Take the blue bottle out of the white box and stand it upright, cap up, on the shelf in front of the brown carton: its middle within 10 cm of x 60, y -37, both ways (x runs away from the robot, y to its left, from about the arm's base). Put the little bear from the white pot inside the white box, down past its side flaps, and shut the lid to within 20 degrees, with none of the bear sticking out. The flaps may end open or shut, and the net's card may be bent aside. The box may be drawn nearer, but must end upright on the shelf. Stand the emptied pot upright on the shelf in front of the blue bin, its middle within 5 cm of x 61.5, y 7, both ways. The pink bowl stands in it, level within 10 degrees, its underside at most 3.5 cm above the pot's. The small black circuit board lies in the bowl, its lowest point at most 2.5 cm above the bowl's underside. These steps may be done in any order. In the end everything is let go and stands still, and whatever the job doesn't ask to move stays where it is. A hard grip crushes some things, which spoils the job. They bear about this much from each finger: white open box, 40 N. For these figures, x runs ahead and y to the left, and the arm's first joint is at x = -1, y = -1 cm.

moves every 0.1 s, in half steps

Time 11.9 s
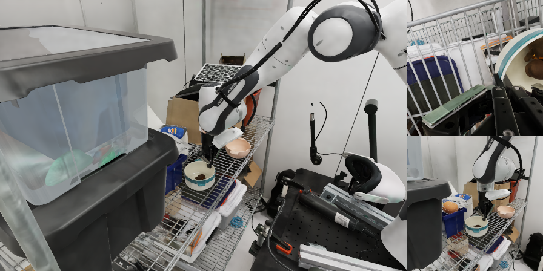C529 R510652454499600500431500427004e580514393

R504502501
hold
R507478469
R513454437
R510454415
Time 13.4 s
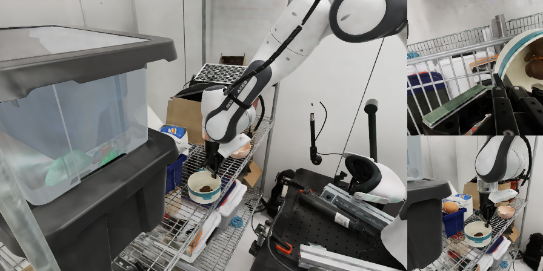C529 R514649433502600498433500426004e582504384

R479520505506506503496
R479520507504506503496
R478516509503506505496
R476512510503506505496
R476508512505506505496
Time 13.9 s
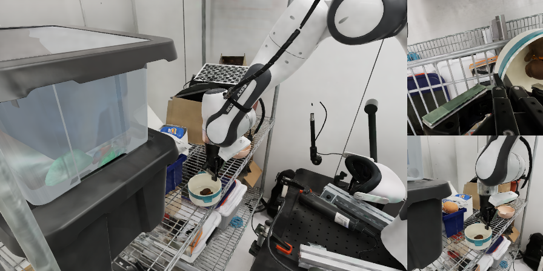C529 R514651433502600498433500426004e581505384

R476504510503506505496
R476504510503506505496
R476504510504506503496
R478504509504506503496
R481504507
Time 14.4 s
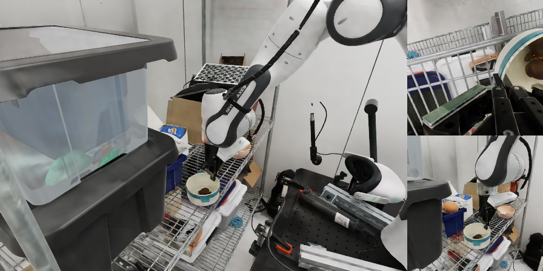C529 R513651433500600499432500427004e581505384

R487504506
R493504507
R497502506
R501500504
R504498503
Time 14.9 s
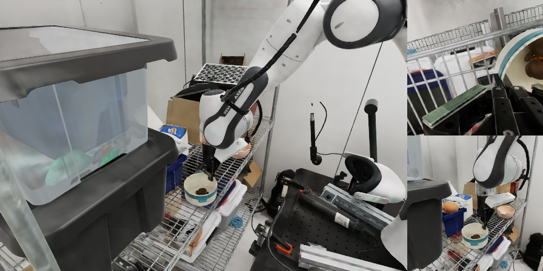C529 R511652434500600500431500428004e580506384

R504498501
R504498501
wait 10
R502498498500500500540
R502498498500500500540
R502498498498500500540
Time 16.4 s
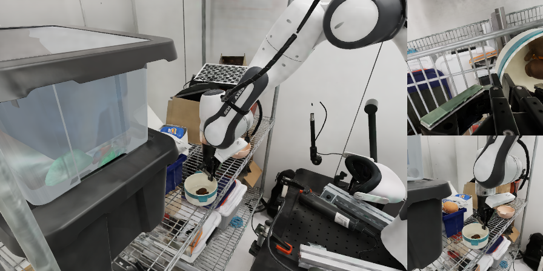C529 R511652434500600500431500427014e580506384

R502498498498500500540
R502498498498500500539
R502498498498500500529
R502498498500500500520
R502498498500500500510
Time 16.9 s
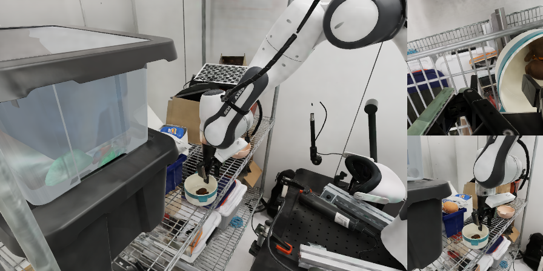C529 R511652434500600500431500427058e580506384

hold
hold
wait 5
R500452502
R497402506
R491366527505494505500
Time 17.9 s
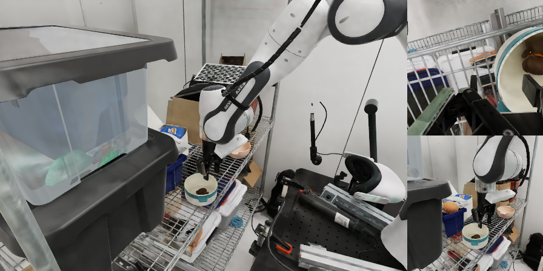C529 R511646435500600500431500428058e582503383

R486346546512488510500
R482358572520480515500
R480376592523474518500
R470398606527470521500
R460414619529468523500
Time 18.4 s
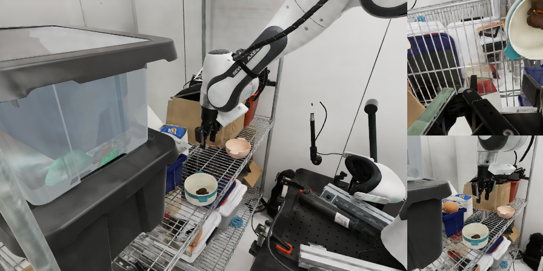C529 R506619449489599512439503421058e591493380

R449436613527470521500
R440452603525474518500
R431464594524476516500
R437480573518482513500
R429492573516482513500
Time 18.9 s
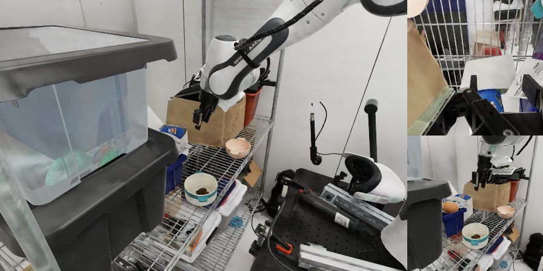C529 R500608465478595523448509415058e593493382

R420498580518482513500
R412500591520482514500
R422506578516484511500
R418510579516486511500
R413510583516484513500
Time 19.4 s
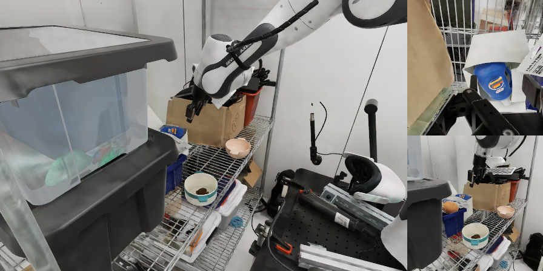C529 R491605475471591530453513412058e590499387

R406508586518484515500
R418512577516486513500
R423514572514488511500
R428516565514488511500
R431514559512490510500
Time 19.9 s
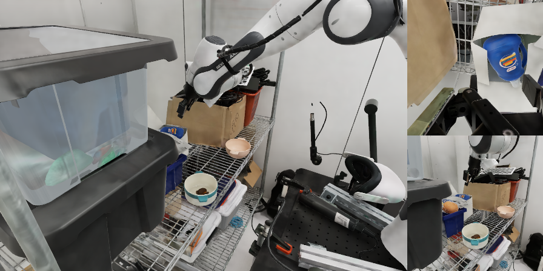C529 R481604485464587534457517411058e585507392

R438514554512490510500
R447514550511490508500
R452514545509492508500
R457514539509492508500
R459514536509492508500
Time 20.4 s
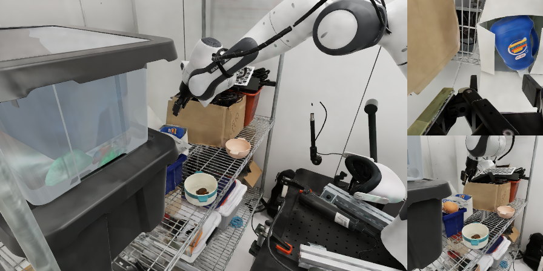C529 R475604489461585537459520411058e583512394

R462514534509492508500
R464514534507492507500
R466514531507494505500
R471514528505494505500
R476516522505494505500
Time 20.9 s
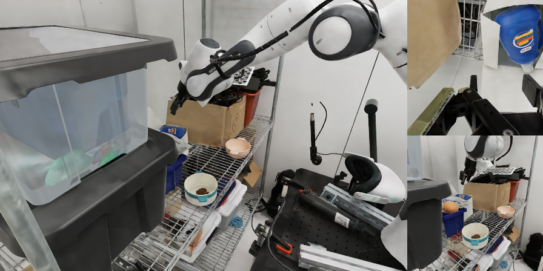C529 R473604492460583538460521411058e582515396

R479516519505494505500
R481516519504494503500
R481516517504494503500
R483514517504496503500
R487510514
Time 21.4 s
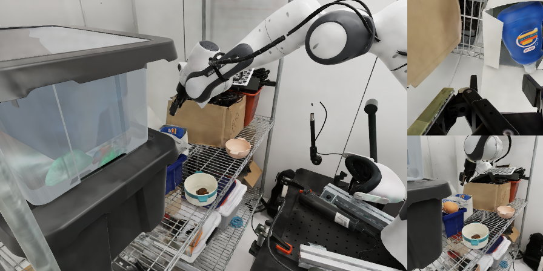C529 R471606494458583538461521410058e581517397

R490504509
R493498503
R498494498
R501494496
R505496497
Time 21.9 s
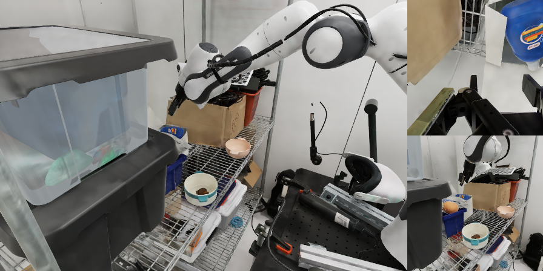C529 R470606495457582538462522410058e581520398

R505498495
R505498495
R505498495
R505498495
R505498495
R505498495
R505500495
R505500495
R505500495
R505500495
R505500495
R505500497
hold
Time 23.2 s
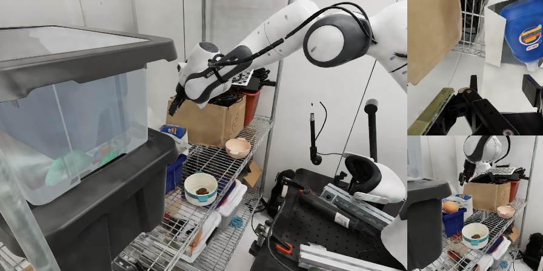C529 R470606494458582538462522410058e581519398

hold
hold
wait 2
R489524516
R481550531
R475568542
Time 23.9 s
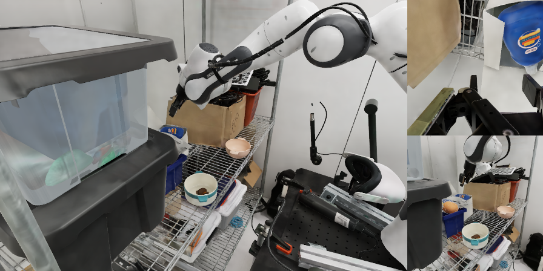C529 R471608494458583538462522410058e581520398

R465580553502502502500
R458578556
R458568556
R461552550
R464542545501502504500
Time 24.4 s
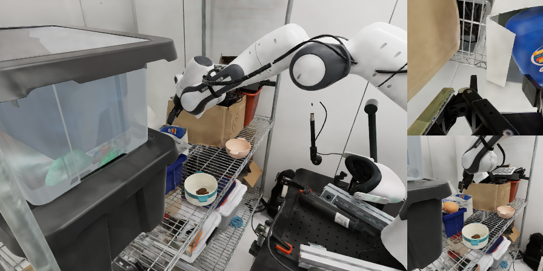C529 R467619499459583538462522410058e577534402

R469534541
R472528536501502506500
R476526534501502506500
R479528531501502506500
R481528529
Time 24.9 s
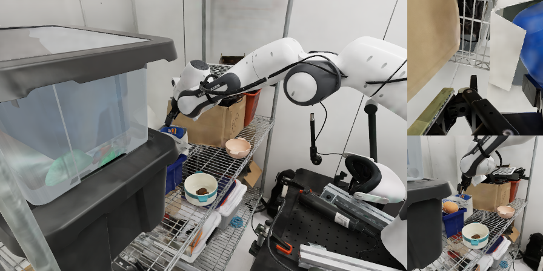C529 R464623502459583538462522410058e576543403

R481526529
R484524526
R486518524
R490514521
R493512519
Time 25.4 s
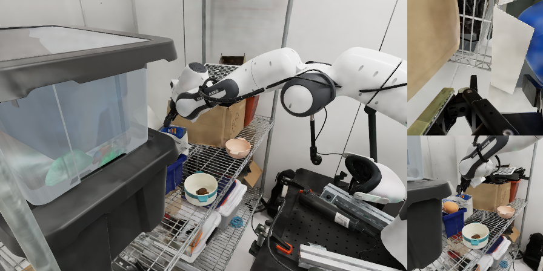C529 R462625503459583538462522410058e575550403

R495510517
R497510516
R496504513
R490494511501500506500
R487486506501500506500
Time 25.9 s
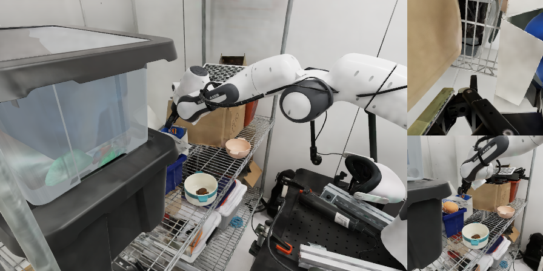C529 R463629505459583538461522411058e576555404

R486482502
R490482500
R496486501
R500492500
hold
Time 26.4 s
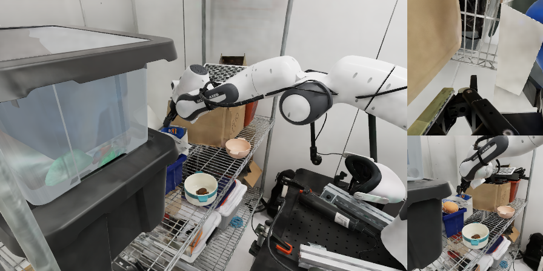C529 R461626505457582539460521411058e576556404

hold
hold
hold
hold
hold
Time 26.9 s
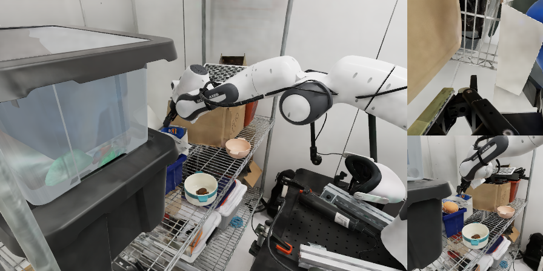C529 R461626505457582539461521411058e576556404

hold
R502500498500500498460
R502500498500500498460
R502498500500500500460
R502498500500500500466
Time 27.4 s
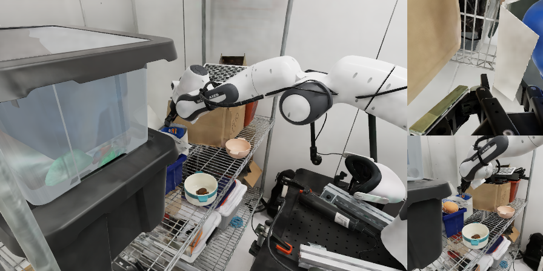C529 R461627505458582538461521411029e576556404

R502496500500500500476
R500496500500500500486
hold
hold
hold
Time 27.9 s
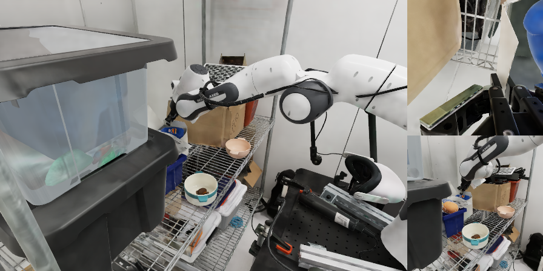C529 R462626505458582538461521411010e576555404

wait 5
R510500504498516502500
R521502506493532503500
R529504509489546504500
R533502508487554506500
R534502504486558510500
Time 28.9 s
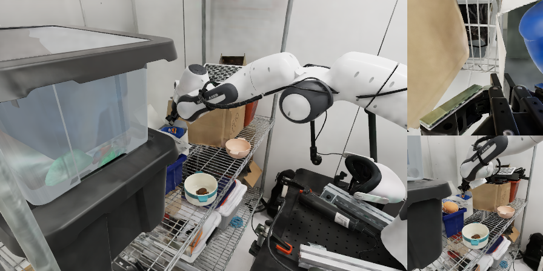C529 R465627507463583542444516419010e575552403

R535504500486558512500
R533504495486558514500
R532504491485556518500
R529504485485556520500
R528506480484554522500
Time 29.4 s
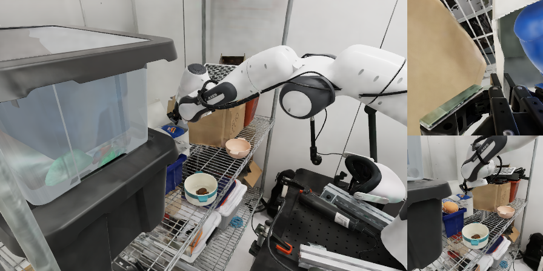C529 R471627508470584546419503441010e573546400

R524506476484554522500
R523506471484554522500
R519506469485556520500
R518506465485556520500
R514506464487556518500
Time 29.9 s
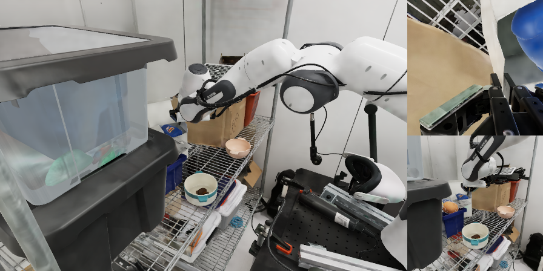C529 R476626506475584547405488471010e571540396

R513508462487556516500
R511508461487556514500
R509510461487558514500
R505510460488558512500
R502510462488558512500
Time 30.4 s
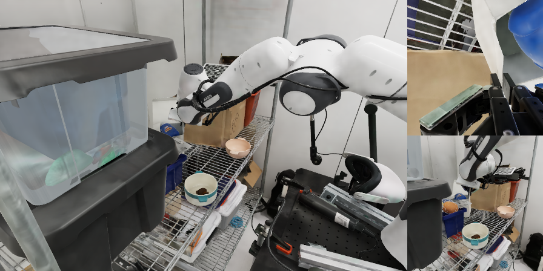C529 R479626502483586549403478506010e568537390

R500510464488556512500
R496510465488556510500
R493512466488556510500
R489512468488556510500
R485512469488556510500
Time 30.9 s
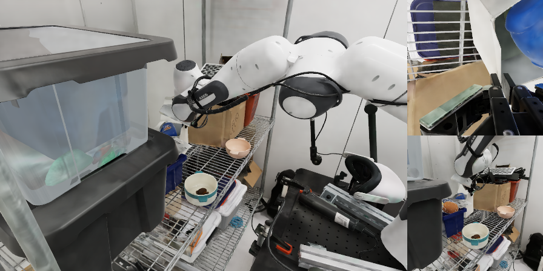C529 R482626497494589545413474541010e566536386

R482514473490554511500
R491516468488552508500
R500516462487550508500
R523516449485540504500
R541516438484530499500
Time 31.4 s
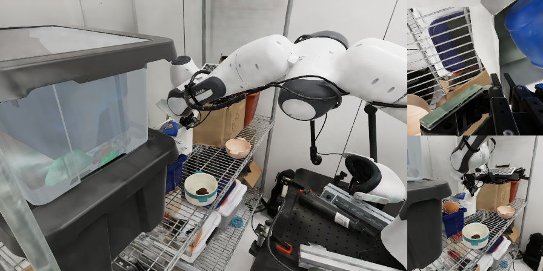C529 R485625493501593537430474566010e566535385

R536516441486520498500
R550514429485516495500
R562512423483514495500
R552510432485512495500
R557506428484514497500
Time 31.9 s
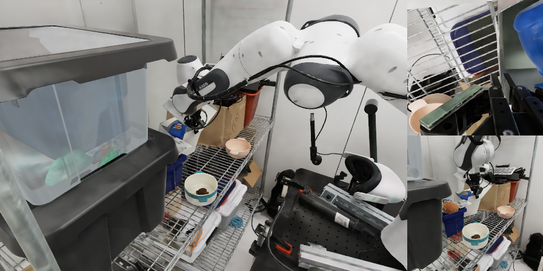C529 R495627485506595529436481574010e566527380

R559502425482514499500
R545500435486512500500
R531498438489522506500
R516498442492534513500
R501498447497544520500
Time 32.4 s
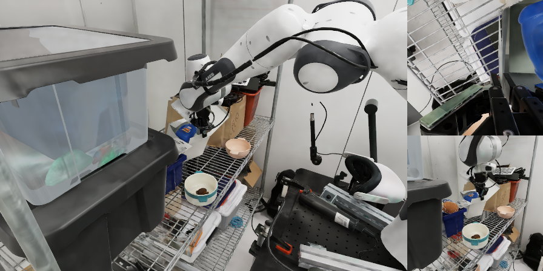C529 R504627477506598520447486583010e569518376

R492498454502548523500
R483496457504550523500
R481492458506552523500
R482470462505540519500
R486448465504526513500
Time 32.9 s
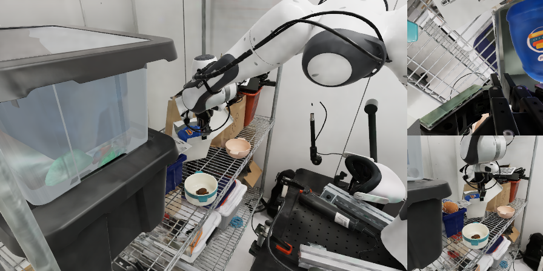C529 R504626471499598521474479594010e570513371

R489422468503514507500
R491404468501508504500
R490412498498504512500
R491428527497502518500
R495450542495500517500
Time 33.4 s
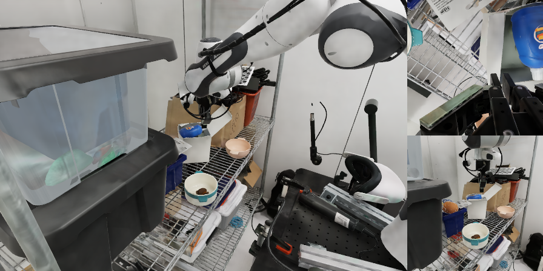C529 R504612472493597522481477595010e574505369

R491472553495498519500
R481488552495496519500
R470496548497496518500
R460496542499494516500
R458496535502494514500
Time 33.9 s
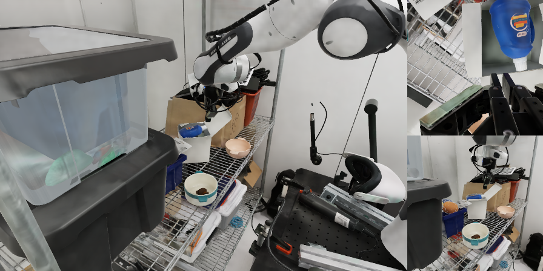C529 R507610481484597518484479597010e578504376

R456496531502494512500
R459496530502494511500
R460496530500496510500
R460498530500496510500
R462500532503496509500
